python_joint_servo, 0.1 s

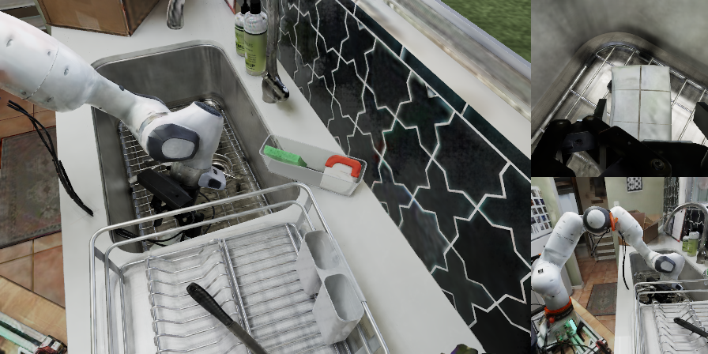R joints -20 40 -15 -104 0 112 -21, 392 -312 81, -52 15 -84, 26 97 1, 88. Camera 11 -739 920, 59 26 -76, 40 -92 0
arm.servo_j([-0.344, 0.693, -0.270, -1.811, 0.008, 1.954, -0.361])
arm.gripper.move(0.088)

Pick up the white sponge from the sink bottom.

arm.servo_j([-0.354, 0.739, -0.266, -1.797, 0.013, 1.987, -0.361])
